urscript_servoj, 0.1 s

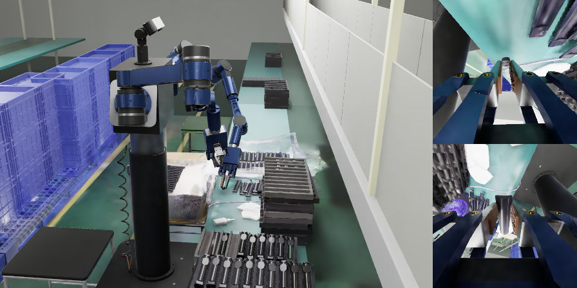R joints 3 40 -132 -95 -47 -10, 255 -80 227, 1 45 -89, -94 -29 -16, 20. L joints 41 45 -94 45 -27 95, 264 106 44, -16 -69 -71, 97 -22 -1, 11. Camera 430 -1775 928, -10 93 -34, 99 11 0
servoj([0.0487, 0.7019, -2.3045, -1.6519, -0.8199, -0.1692]) # right
rq_move(188) # right
servoj([0.7107, 0.7898, -1.6351, 0.7898, -0.4636, 1.6667]) # left
rq_move(218) # left

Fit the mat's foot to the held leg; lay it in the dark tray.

rq_move(255) # right
servoj([0.7055, 0.7915, -1.6353, 0.7967, -0.4634, 1.6575]) # left
rq_move(237) # left
